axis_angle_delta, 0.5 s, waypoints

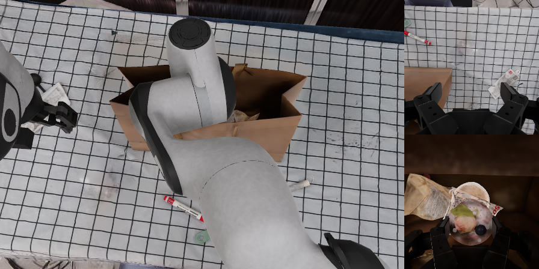R 540 75 155, -1 -2 -100, -5 100 -2, 57. L 390 331 369, -1 0 -100, -5 100 0, 85. Camera 187 18 1095, 29 4 -96, 12 -99 0

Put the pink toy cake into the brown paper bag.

right position: -0.2 -0.1 -0.4; rotation: 0.88 -0.48 0.05 1.5; gripper: 1.7
left position: 0.0 0.0 0.0
